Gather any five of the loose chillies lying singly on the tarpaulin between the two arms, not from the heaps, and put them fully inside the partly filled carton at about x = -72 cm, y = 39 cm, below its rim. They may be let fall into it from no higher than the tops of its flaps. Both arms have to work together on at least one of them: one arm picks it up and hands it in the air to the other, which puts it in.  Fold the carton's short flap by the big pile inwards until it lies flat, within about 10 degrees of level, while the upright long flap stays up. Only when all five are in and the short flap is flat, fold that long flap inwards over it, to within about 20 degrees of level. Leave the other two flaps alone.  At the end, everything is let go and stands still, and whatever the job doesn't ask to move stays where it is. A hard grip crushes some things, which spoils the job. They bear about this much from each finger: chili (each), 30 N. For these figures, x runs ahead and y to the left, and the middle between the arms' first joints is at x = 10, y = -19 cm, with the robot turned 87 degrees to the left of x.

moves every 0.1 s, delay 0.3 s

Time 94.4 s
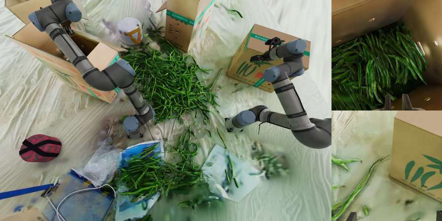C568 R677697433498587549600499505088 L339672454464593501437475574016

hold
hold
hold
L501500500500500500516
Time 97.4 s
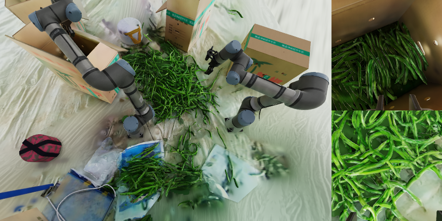C568 R584723425481596521534486593088 L339673454464593501437475574032

R422535426499466493500
R409547396499456492500
R432537418499466494500
R424549388499457492500
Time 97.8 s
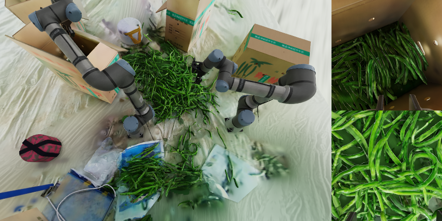C568 R561733408482597514502486599088 L339673454464593501437475574032

R444538412499467494500
R439549383500459492500
R456537409500469494500
R454547382500461493500
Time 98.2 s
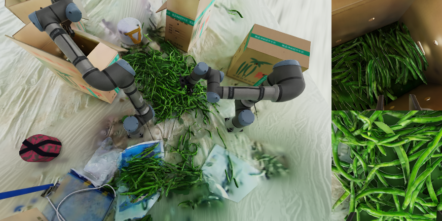C568 R543743385485599507469488594088 L339673454464593501437475574032

R468536409500470495500
R469546386500463493500
R475552371500459493500
R482543394500467494500
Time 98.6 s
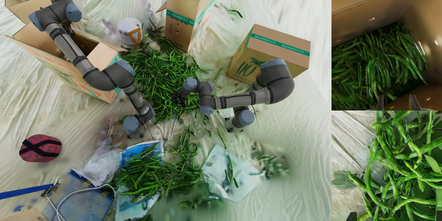C568 R531754360489599503442491581088 L339673454464593501437475574032

R489546386500465494500
R496546388500466494500
R501545391500467494500
R505540403500470495500
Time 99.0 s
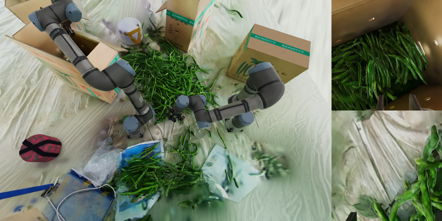C568 R526765333494600501421495561088 L339673454464593501437475574032

R506531425500477496500
R505520451500485497500
R503512471500491499500
R501506485500495499500
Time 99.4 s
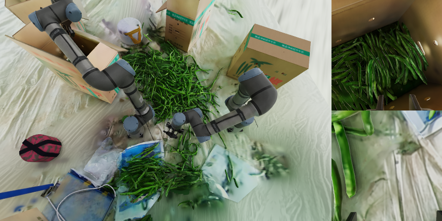C568 R526775309499600500407499538088 L339673454464593501437475574032

R500503492
R499501496
R499500497
hold
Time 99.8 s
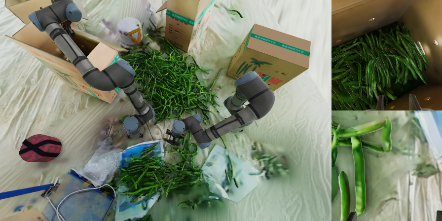C568 R527778302500600500405500531088 L339673454464593501437475574032

hold
hold
hold
hold
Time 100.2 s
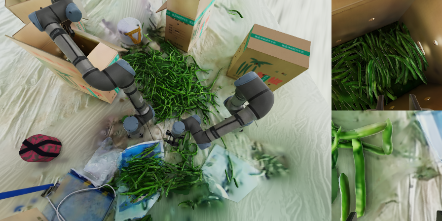C568 R526778301500600500405500530088 L339673454464593501437475574032

R512515488
R536542467
R549555457
R544548462
R532534474
R519519486
R509510493
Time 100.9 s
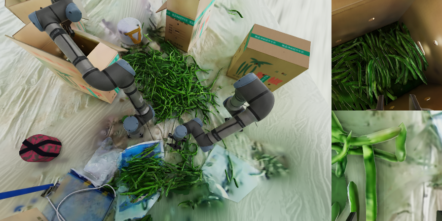C568 R534787294501600500405501530088 L339673454464593501437475574032

R504505497
R501502499
hold
R498499501
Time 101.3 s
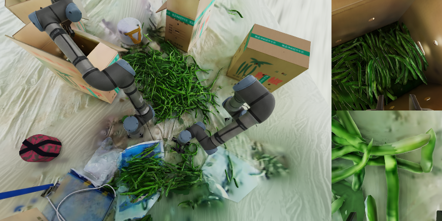C568 R539792290501600500405501530088 L339673454464593501437475574032

R498498501
R498498501
R498498501
R499498501
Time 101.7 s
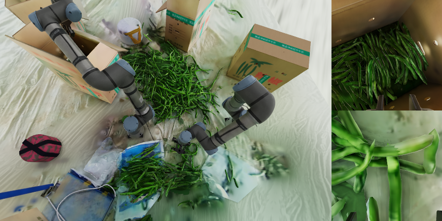C568 R539792290500600500405501530088 L339673454464593501437475574032

hold
hold
hold
hold
hold
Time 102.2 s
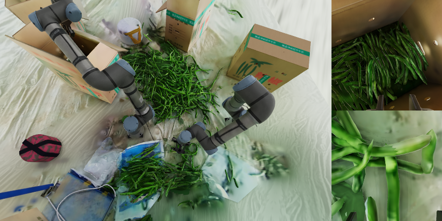C568 R539792290500600500405501530088 L339673454464593501437475574032

hold
R501504500501501504460
R502509501503502508460
R503513502504503512460
R503516502505503514490
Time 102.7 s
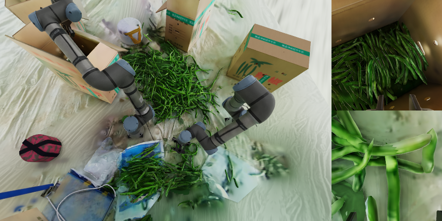C568 R539791290501600500405501530088 L339673454464593501437475574032

R503517503505504515460
R503517503505504516470
R501518503504503512482
R500518502502502509482
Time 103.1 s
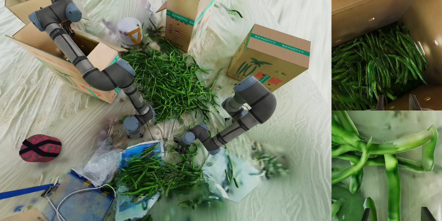C568 R540795291491600504406490532047 L339673454464593501437475574032

R498517502501501505493
R498517501
R498514501
R498511500
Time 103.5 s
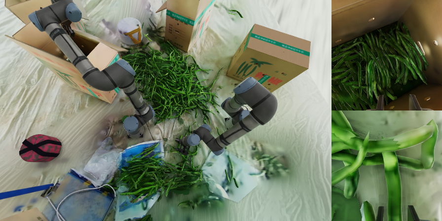C568 R540799292482598507408480534029 L339673454464593501437475574032

R499509500
R499506500
R499505500500500500489
R499504500500500500489
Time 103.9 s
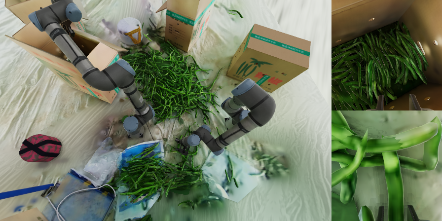C568 R540802292481598507408480534029 L339673454464593501437475574032

R499503501500500500489
R499502501
hold
hold
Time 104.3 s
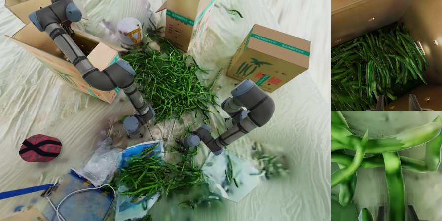C568 R540802292481598507408480534020 L339673454464593501437475574032

R501499504
R503496507
R504494511
R505492512
R505491512
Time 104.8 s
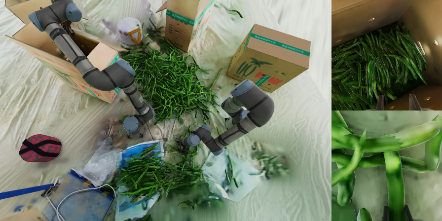C568 R540803292481598507408480534018 L339673454464593501437475574032

R505487510
R504484508
R504480506
R503477505
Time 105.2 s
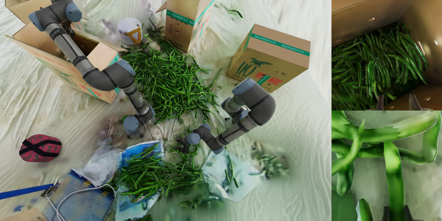C568 R540801295481598507408479534018 L339673454464593501437475574032

R503476505
R502480503
R501485502
R501491501
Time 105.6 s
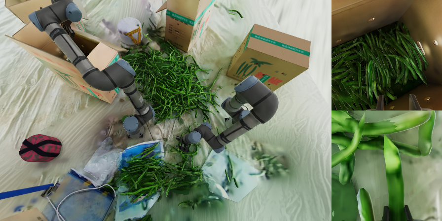C568 R541797297481598507408480534018 L339673454464593501437475574032

R501494500
R500497500
R500498500
hold
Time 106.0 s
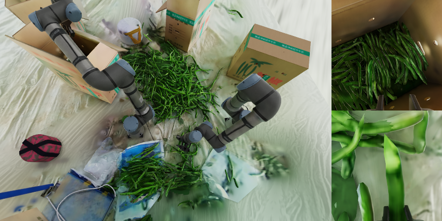C568 R541794297481598507408480534018 L339673454464593501437475574032

hold
hold
hold
hold
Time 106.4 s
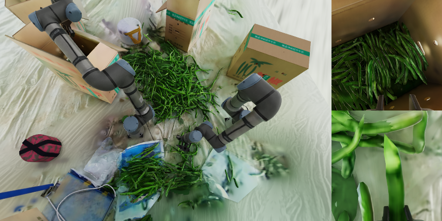C568 R541793297481598507408480534018 L339673454464593501437475574032

hold
R499499501500501501500
R495495503498505501500
R488488506496510501500
R480480511493517502500
R472470517491525502500
R464461524488532503500
R457451532485539503500
R452441540483545504500
